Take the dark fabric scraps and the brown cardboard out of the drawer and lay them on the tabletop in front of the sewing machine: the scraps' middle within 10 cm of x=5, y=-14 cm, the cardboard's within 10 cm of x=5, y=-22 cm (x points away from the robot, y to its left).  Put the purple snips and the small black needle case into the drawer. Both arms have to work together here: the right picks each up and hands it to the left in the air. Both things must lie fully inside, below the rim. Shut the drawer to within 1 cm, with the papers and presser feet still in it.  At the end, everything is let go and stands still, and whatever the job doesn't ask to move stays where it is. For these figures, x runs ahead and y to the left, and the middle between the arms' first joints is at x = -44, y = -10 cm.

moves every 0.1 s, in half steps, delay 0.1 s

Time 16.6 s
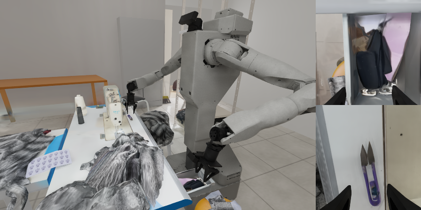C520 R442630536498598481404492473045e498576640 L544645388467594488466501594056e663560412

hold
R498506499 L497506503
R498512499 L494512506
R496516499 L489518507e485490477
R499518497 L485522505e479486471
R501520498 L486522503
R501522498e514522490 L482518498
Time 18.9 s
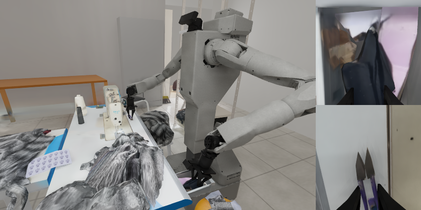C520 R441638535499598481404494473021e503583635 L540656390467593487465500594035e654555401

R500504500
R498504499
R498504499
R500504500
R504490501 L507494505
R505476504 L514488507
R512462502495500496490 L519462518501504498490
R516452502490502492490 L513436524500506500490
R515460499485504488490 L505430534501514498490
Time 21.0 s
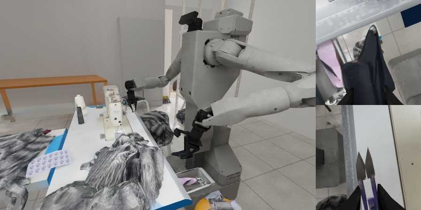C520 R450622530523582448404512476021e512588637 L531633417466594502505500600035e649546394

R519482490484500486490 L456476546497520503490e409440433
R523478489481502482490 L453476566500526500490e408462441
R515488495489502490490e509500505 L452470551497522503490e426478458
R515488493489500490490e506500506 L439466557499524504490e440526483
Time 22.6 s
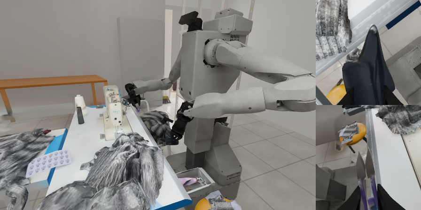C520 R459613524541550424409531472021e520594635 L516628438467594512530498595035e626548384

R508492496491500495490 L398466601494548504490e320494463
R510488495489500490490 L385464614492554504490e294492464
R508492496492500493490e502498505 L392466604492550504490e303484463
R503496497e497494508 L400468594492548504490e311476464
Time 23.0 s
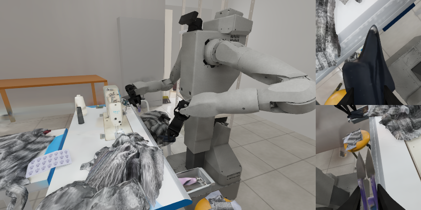C520 R461611523543542420411534470021e522596634 L512627444467593515535497594035e621550383

R500496500498500499490 L404468589490546503490e315470465
R505488498492502493490 L390468598490552503490e290470469
R511482493484502486490 L377470611490558503490e263466472
R510490497488502491490 L385472601489554502490e274458472
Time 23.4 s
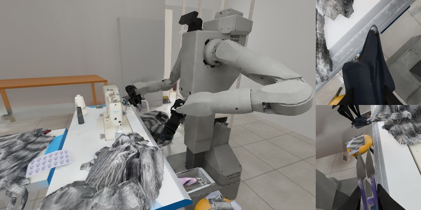C520 R462610523544537418412536469021e523596635 L508627449468593518540496591035e614551382

R508500496 L393472589489552502490e287450472
R510494497492500493490e504500501 L381472600489556502490e269454480
R506490496492500493490e499498504 L390474588487552502490e283448481
R505494498495500496490 L395474579487550502490e294446483
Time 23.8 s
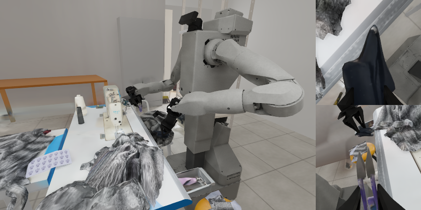C520 R463608522545529416414538467020e525597634 L503627454469592522546495588035e606552381

R508494496492500493490 L383476589487556502490e278450492
R513484494483500488490 L370478595486560503490e263454502
R508490495488502491490 L380478584486554503490e282452502
R513490494489502490490 L371480592486558503490e273454511
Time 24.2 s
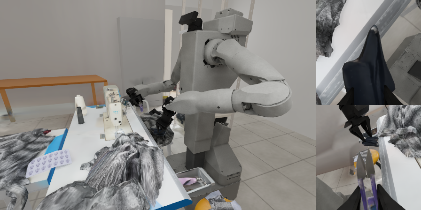C520 R465607521546521414416541465020e526599633 L498626460470592525554495584035e596552381

R508492496492500493490 L387480578486552503490e296452511
R503494497495500496490 L396480569486546503490e317454513
R508488496490500492490e504500501 L390482575486548503490e313458524
R513482492483502488490e511506498 L382484579488548504490e309462533
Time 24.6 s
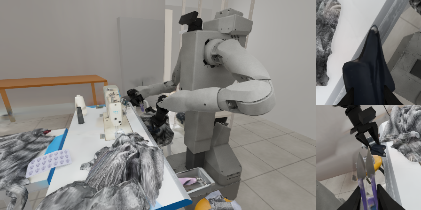C520 R466605520546514412417543463020e529600631 L490626468474592527565496576035e581551381

R515484493482502485490 L378484586490548505490e312466543
R513494494489500490490 L395484573492540504490e343472541
R513488492484500486490 L400490572494536504490e358480546
R514480490480502484490 L413498564496530505490e383490547
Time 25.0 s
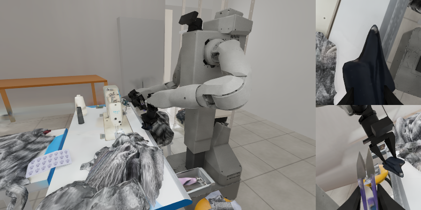C520 R469603518546501411421546460020e532602630 L477626477480593529579498562035e561548385

R516482491480502484490 L433504555497524503490e415498542
R515492495488500491490 L464502534499512502490
R510490495488500491490e511504500 L481512523
R511486493487502489490e511504498 L487522512
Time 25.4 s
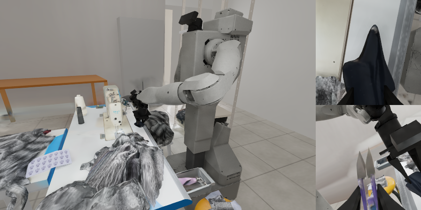C520 R471600517545487411425548455020e536605626 L465626487481593530586501550035e545547392

R510486497487502489490 L489526513
R510492495488500491490 L491520518
R508492495490500492490 L493514521
R503492497495500496490 L497508514e496518511
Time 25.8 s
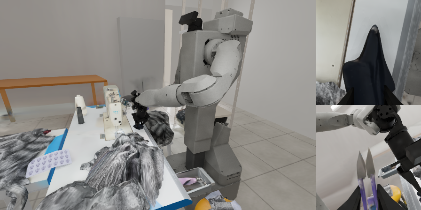C520 R473599516542477412428550452020e539606625 L464630487482594530586500551035e544550394

R504492499495500496490 L497508508e501520509
R506492500493500495490 L499514508
R507490498492500493490e505500504 L495514509
R507490498492500493490e502498505 L492510510
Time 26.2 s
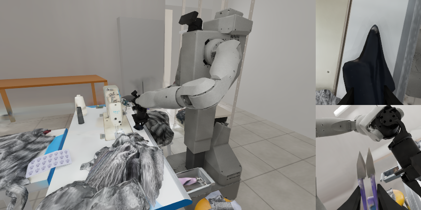C520 R473597515541472413429550450020e540607624 L463633488482593530586500551035e544552395

R504494499 L497504509498502499522
L500500506498502499522
L498498506499502502519
L498498506
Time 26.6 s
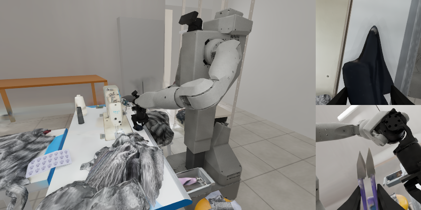C520 R474596515541469414430550449020e540607624 L462634489482594530586500551054e543553396

L499498504
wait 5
L504474499
L509446499
L516444504511496504495
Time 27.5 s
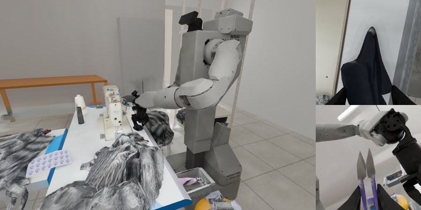C520 R474596515541469414430550449020e540607624 L463632490482594530587501550055e544553396

L511450504524492511495
L522478499530490511500
L535500502531490507500
L541504511534490506500
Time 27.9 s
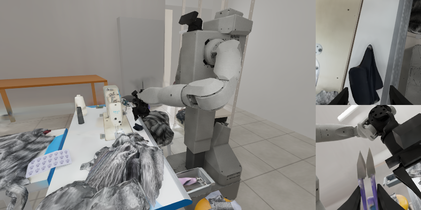C520 R474596515541469414430550449020e540607624 L464621493473586544585500553050e551553392

L533496514535488508500
L528490512535488510500
L528492510533490510500
L532494512533490510500
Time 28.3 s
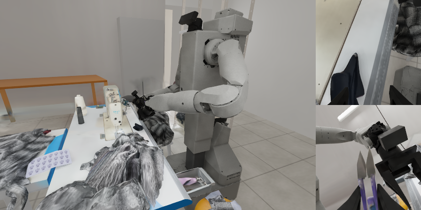C520 R474596515541469414430550449020e540607624 L469619497464570561582493557050e564558388

L529494513535488510500e567528497
L529492513535488510500e566530500
L533496514535488510500
L535498515535490508500
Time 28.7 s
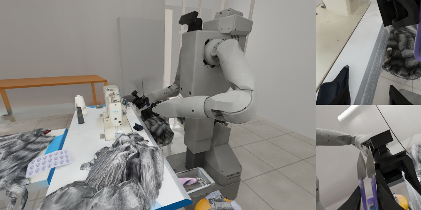C520 R474596515541469414430550449020e540607624 L473616500453549573579487560050e575562388

L529496513533490508500
L525494513533490510500
L521490512535490510500
L519484513535490510500
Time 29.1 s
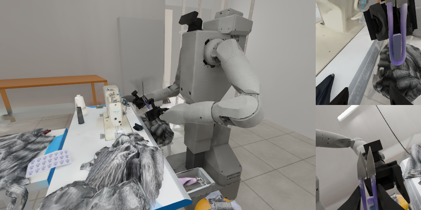C520 R474596515541469414430550449020e540607624 L478613504445526579577478561050e583567389

L520484516533490510500
L514476520535490510492e528538523
L509470522535490510492e524542528
L507478522527492508494
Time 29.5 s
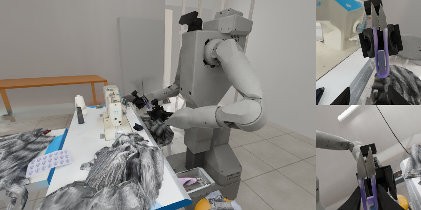C520 R474596515541469414430550449020e540607624 L481608506438502578574471560044e589572391

L510486520520496503500
L504496508510498502500
hold
hold
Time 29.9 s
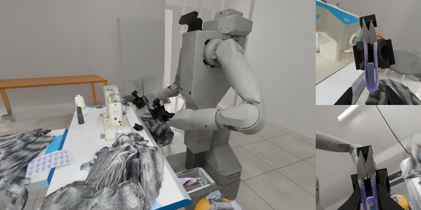C520 R474596515541469414430550449020e540607624 L482605509436491576574467559040e590576394

hold
hold
L493496512503498497492
L487492523505498493492
L487490529505498491500
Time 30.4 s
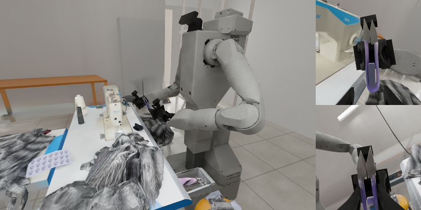C520 R474596515541469414430550449020e540607624 L481605510435491576573466559034e590577395

L489492524502500494500
L489492517
L487494512
L487494512
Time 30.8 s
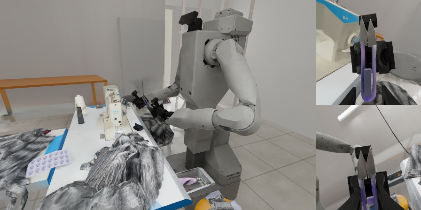C520 R474596515541469414430550449020e540607624 L480604514435492575572462558032e587579397

L485494512
L485496512
L489498507
L493496502500498500468
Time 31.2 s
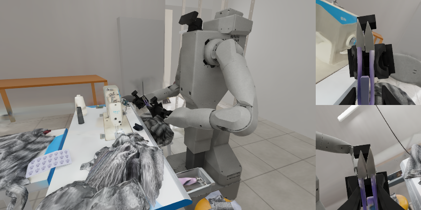C520 R474596515541469414430550449020e540607624 L478603517435491575572462558032e585580398

L494496498500498500468
L498496499500500500482
L498498499500500500482
L498498499500500500482
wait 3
R500500500500500500514
R500500500500500500514
